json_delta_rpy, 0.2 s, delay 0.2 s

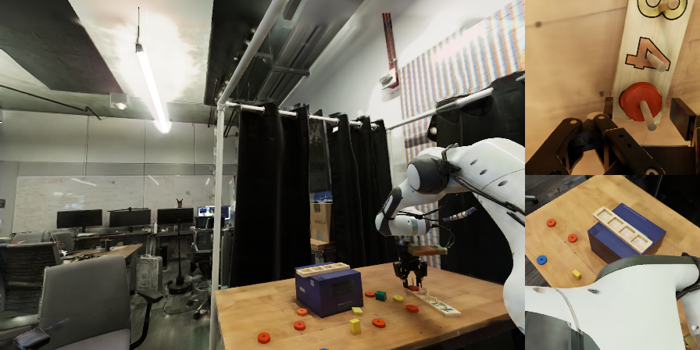R 546 -425 28, 0 0 -100, 31 95 0, 53. Camera -67 520 395, 90 -41 14, -41 -91 -4

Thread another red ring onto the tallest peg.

{"arm": {"position": {"x": -0.3, "y": 0.4, "z": 27.5}, "grip": 0.65}}
